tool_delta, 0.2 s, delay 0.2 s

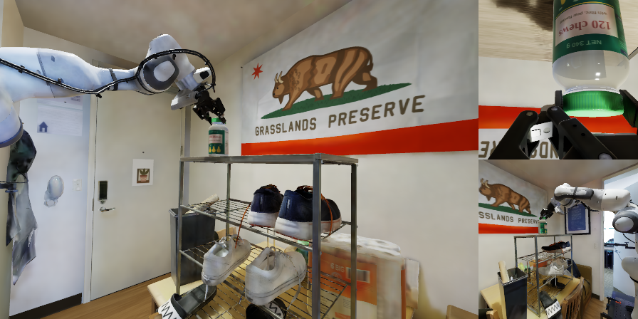R -92 -175 799, 50 64 58, -78 4 63, 63. Camera 601, 0 -3 100, 100 -2 0

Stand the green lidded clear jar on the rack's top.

R502503502497500499460
